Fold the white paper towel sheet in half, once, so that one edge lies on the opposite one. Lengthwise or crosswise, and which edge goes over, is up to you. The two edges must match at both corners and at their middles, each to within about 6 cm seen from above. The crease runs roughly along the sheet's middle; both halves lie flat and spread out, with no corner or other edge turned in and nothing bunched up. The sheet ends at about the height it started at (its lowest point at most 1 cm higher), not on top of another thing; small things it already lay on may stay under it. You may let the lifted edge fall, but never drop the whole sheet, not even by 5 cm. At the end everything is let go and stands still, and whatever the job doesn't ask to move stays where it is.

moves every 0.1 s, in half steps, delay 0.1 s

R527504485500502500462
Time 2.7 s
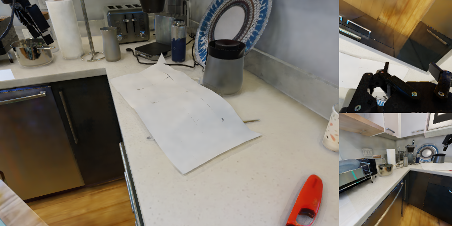C534 R406548411515597519426498567088e340479292

R552510472502504499462
R573514459500506497465
R589516450502506496474
R594518447500506494483
R591516446500506494492
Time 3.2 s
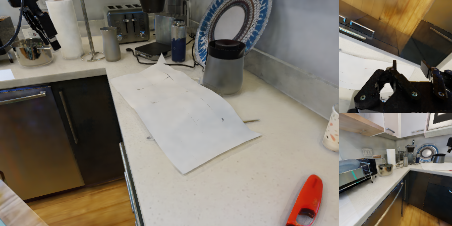C534 R415550407515597519429497570054e340479292

R591516446500504494500
R591516446500504494500
R591516449499504493500
R591518449499504493500
R592518448499504493500
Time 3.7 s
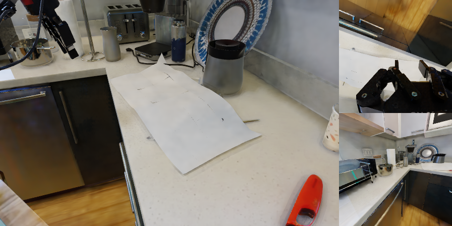C534 R430553398518596520433497574050e341478293

R589518448500504494500
R591518446499506496500
R591518446499506496500
R591518449498504494500
R593516449498504494500
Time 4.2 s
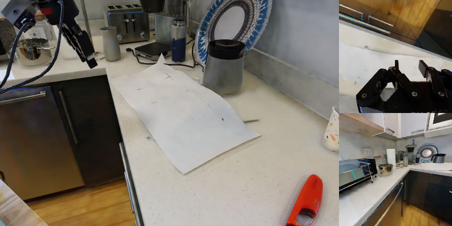C534 R444556390520596520436497577050e343477296

R595514448498504494500
R593512449498504494500
R596510450498504494500
R599510450498504494500
R598510451496504495500
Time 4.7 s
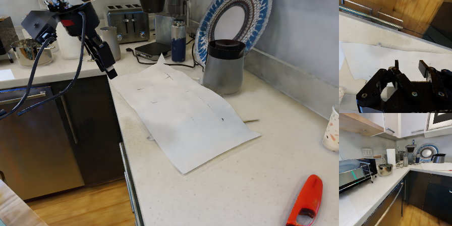C534 R460559380523595520440498580050e348474300

R599512450496506495500
R601512449496506495500
R598514448496504495500
R599514447497504497500
R599516447497504497500
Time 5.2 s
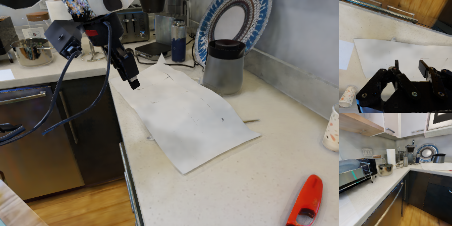C534 R475562371526595519444498583050e356472306

R598514451499504496500
R597518454500504497500
R596520455500504497500
R594520457
R597522457
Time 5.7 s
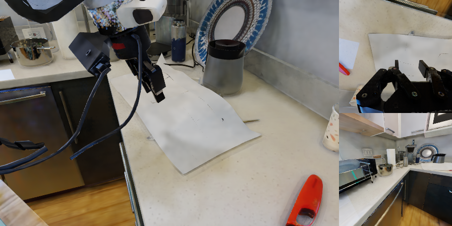C534 R490566362528594518447500585050e365471311

R597524457
R597526460
R597528460
R597530462
R592528466
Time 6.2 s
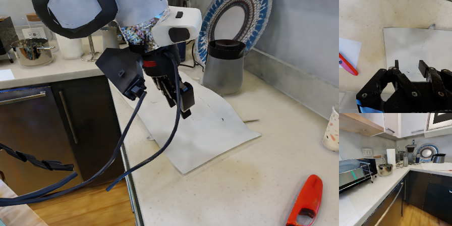C534 R505571353528594518448499586050e376471318

R573522478
R565518481
R557514483
R554510483
R547508481
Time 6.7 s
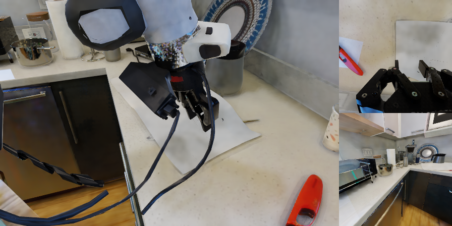C534 R515575349528594517448500586050e386474325

R541508483
R534506484
R531506487
R528504487
R527504488
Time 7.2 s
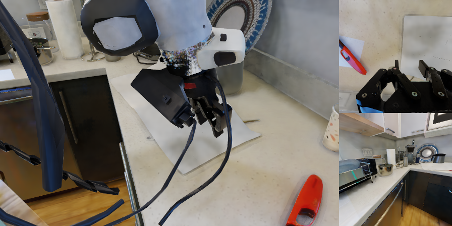C534 R521577346529594517448501586050e391475329

R524502488
R519502492
R513500494
R509498498
R507496499
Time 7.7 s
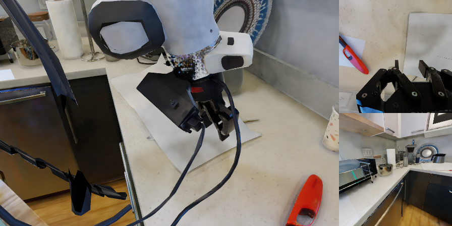C534 R523578344530594516448502586050e393476330

R506496500
R504496499
R504498499
R503500497
hold
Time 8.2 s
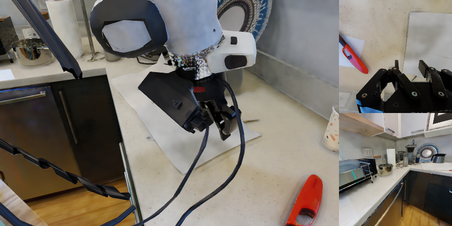C534 R524578344529594518447500585050e394477330

hold
hold
hold
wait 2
R512522514
R526546528
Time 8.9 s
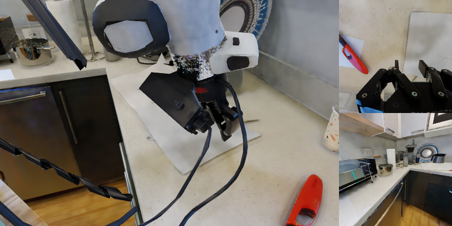C534 R524578344529594518447500585050e394477331

R534560534
R545576535
R555580534
R556576529496502495500
R553570523496502495500
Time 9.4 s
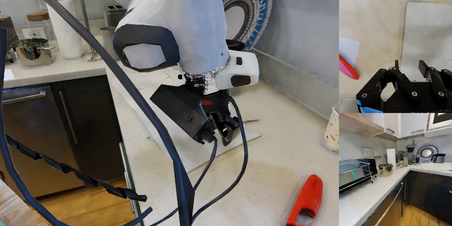C534 R527588351526594520447498585050e401481336

R547566518498502494500
R536554509498502494500
R528544502498502494500
R520526496498502494460
R517510496498502494460
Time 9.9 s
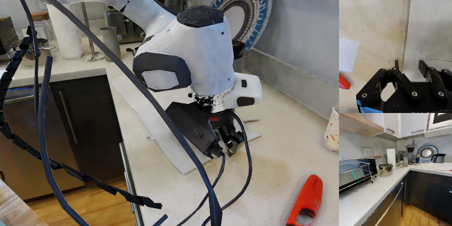C534 R533600355526595519447498585050e410488342

R512504495498502494460
R510504497498502494462
R509504495498502494471
R509504495498502494480
R506504498499502496489
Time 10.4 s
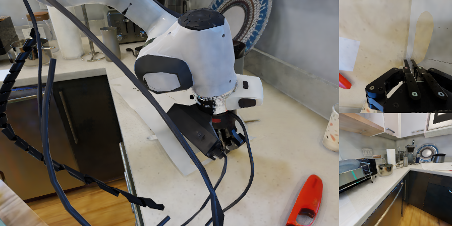C534 R534601355527594518447499585009e411489342

R502502499500500497493
R499500498500500500493
R497498500500500500493
R496498498
R497498500
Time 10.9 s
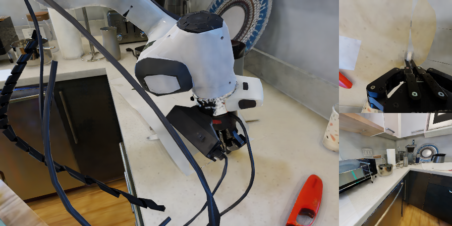C534 R535602354529594518448500585007e411489342

R496498498
R496498498
R494464502
R492428506
R489394512
R483372517
R473366523
R466370528500502506493
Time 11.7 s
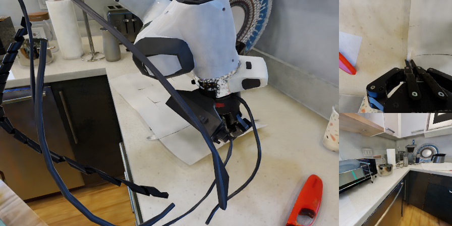C534 R536592356531593518447501585007e408486340

R469410519498502507493
R474450509498504507493
R480482498496504508493
R484500493495504507493
R484504493494504508493
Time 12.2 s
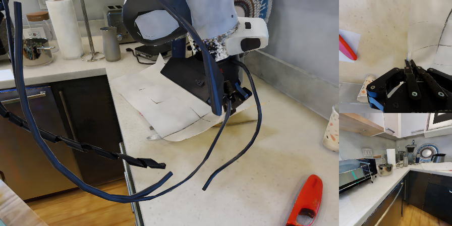C534 R534575360532593520446500584007e400481337

R485502495495504507493
R487500498497504505493
R492498499
R494498500
R497496500
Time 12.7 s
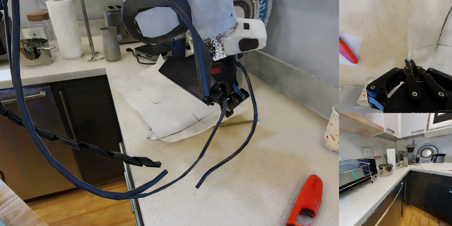C534 R532576359529594518448500585007e400481337

hold
hold
hold
hold
hold
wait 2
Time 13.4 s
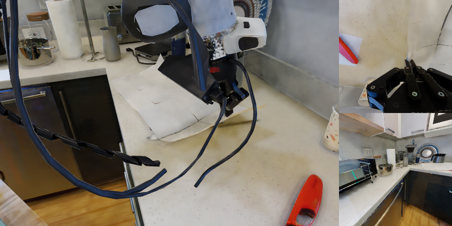C534 R532575359529594518448500585007e399481337

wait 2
R491464518
R480428535
R470396557
R465376569
R460378576
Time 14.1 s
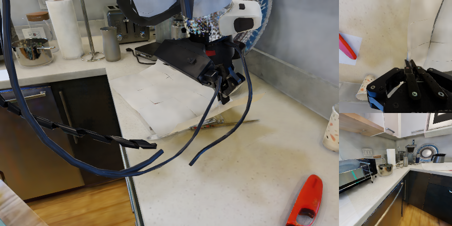C534 R529567364529594517448501585007e396479335

R457386579
R455400586
R453408593
R457424592
R462438588
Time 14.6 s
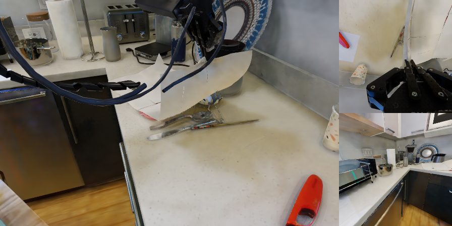C534 R520546379529594518447500585007e387475331

R467448578
R468456577
R467460578
R466462581
R463466584
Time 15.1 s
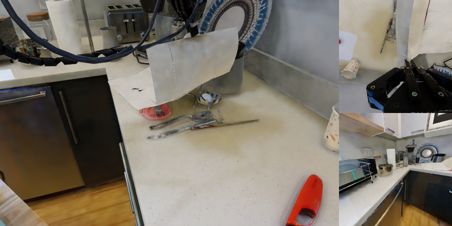C534 R513537392529594518448500585007e384474331

R463470586
R465474585
R463478589
R461482591
R463486589
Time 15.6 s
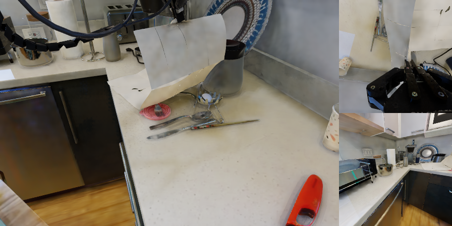C534 R504532407529594518448500585007e382473332

R464492591
R466498592
R468502592
R469510597
R471516598
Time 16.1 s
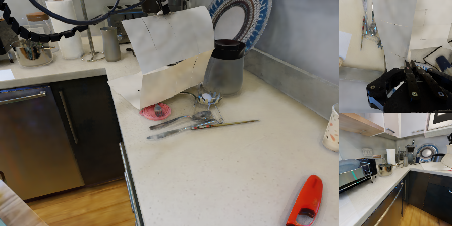C534 R495529421529594519448499585007e381474334

R472518597
R474524599
R472528600
R474532599
R474538599
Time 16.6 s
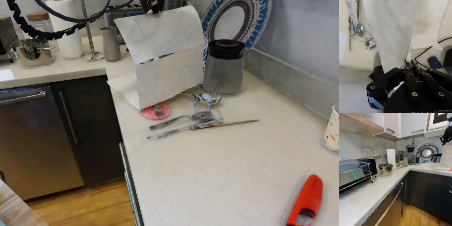C534 R485532438529594518448499585007e381475340

R474542599
R477544596
R478550598
R481556598
R482558596
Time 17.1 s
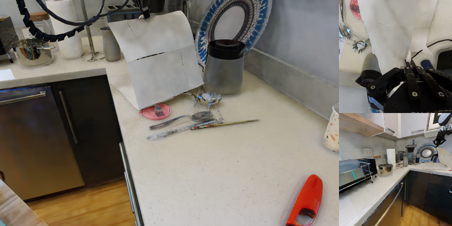C534 R478537450528595517448500585007e382477346

R484564595
R484570595
R484570592
R486576588
R486582585
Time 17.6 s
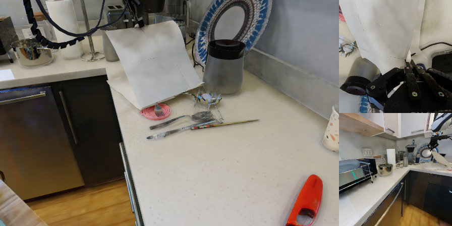C534 R471548463528595516448501585006e383480354

R488582581
R489588577
R491592573
R493592569
R493598563
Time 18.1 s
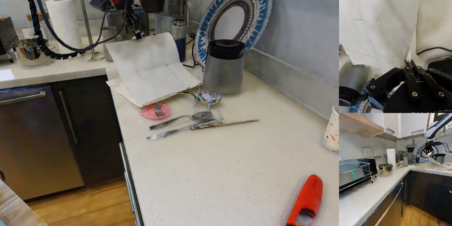C534 R466561472528595516448501585006e384484360

R494602558
R497598552
R499578543
R502570533
R503562529
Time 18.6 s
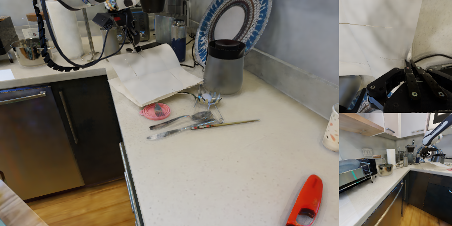C534 R464577479529594516448501585006e386489367

R502558524
R501556523
R501552520
R500548518
R500544518
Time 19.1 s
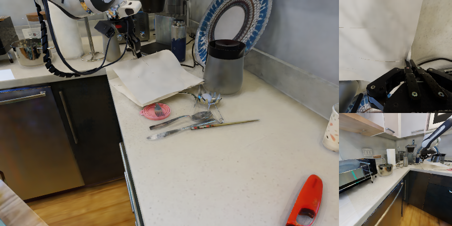C534 R464583480529594516448501585006e386492370

R500542518
R500542518
R499540517
R499536517
R499530517
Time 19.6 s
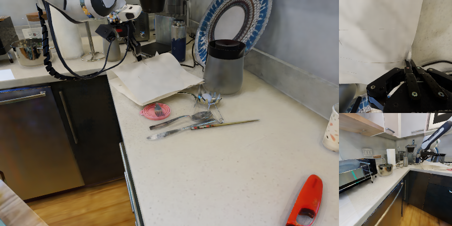C534 R464587481529594516448501585006e387493371

R500526516
R500524516
R500524516
R500524516
R500522513
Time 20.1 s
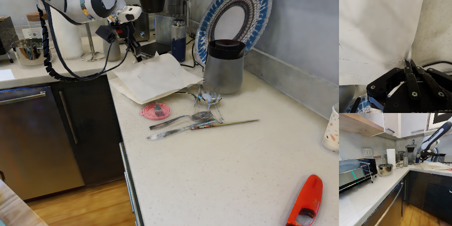C534 R464588481529594517448501585006e387493372

R501516507
R501506504
hold
R501494502
R503494500
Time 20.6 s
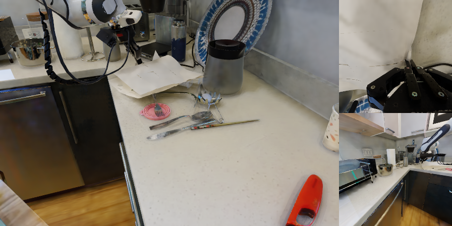C534 R464591483529594518448500585006e387495373

R503494500
R503494500
R500496500
hold
hold
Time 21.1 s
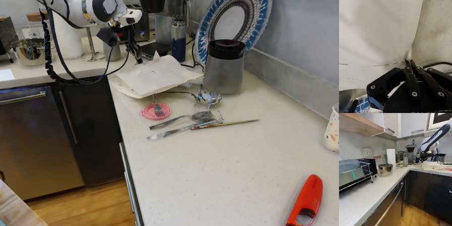C534 R464590483529594518448500585006e388495373

R499500498498500501534
R499500498498500501534
R497500497498500501532
R497500497498500501523
R497500497498500501515
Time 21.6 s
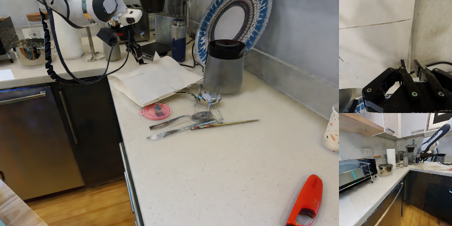C534 R464590483529594518448500585029e388495373

R497500497498500501507
hold
hold
hold
hold
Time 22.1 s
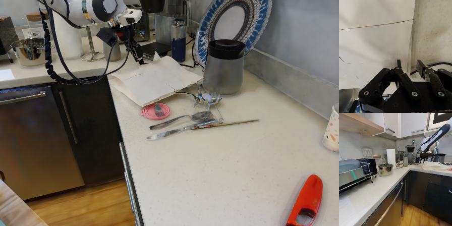C534 R464590483529594518448500585040e388494373

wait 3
R492458494
R484416487
R473382471
R462364456
R455366438
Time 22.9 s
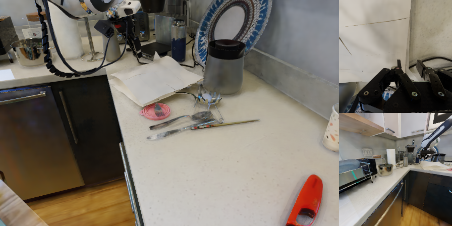C534 R463582482529594518449500586040e387492370

R449378425
R458424436
R473466452
R486498468496496495500
R494516481496496495500
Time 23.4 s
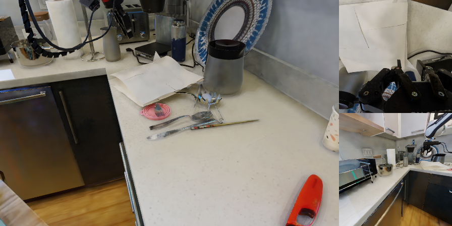C534 R456559474527594519449497586040e381482358

R500516487496496495500
R501512492498496494500
R502504496500496494500
hold
R504496499
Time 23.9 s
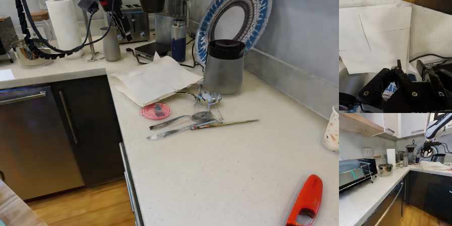C534 R455562472528595517448500585040e381481357

R504496499
R504496499
hold
hold
hold
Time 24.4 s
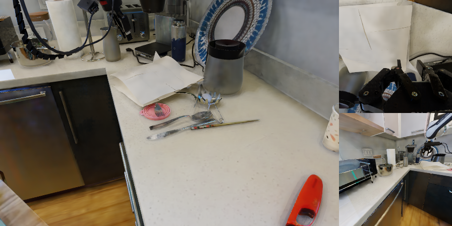C534 R456561472529594518447500585040e380481356

hold
hold
hold
hold
hold
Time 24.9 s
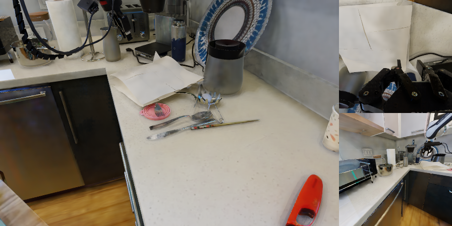C534 R456561472529594518447500585040e380481356

hold
hold
hold
hold
hold
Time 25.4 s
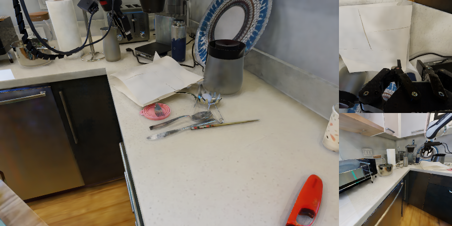C534 R456561472529594518447500585040e380481356

hold
hold
hold
hold
hold
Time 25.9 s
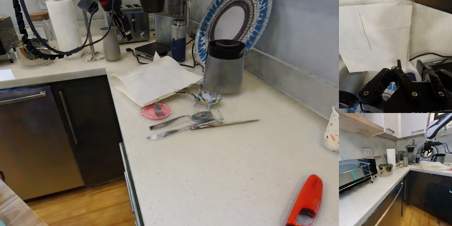C534 R456561472529594518447500585040e380481356

done
